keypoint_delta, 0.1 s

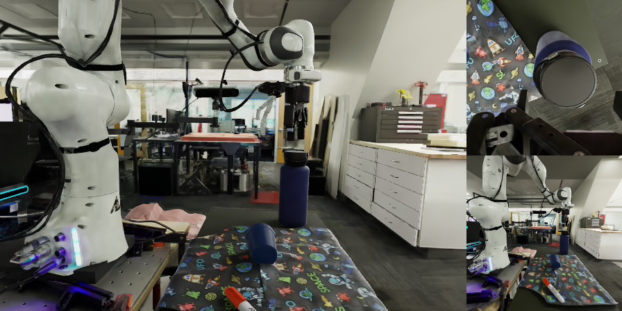R 197 47 828, 1 100 0, 53 -1 85, 88. Camera 318, 0 12 99, 100 -2 0

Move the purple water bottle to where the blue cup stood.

R502500498498500501498501501
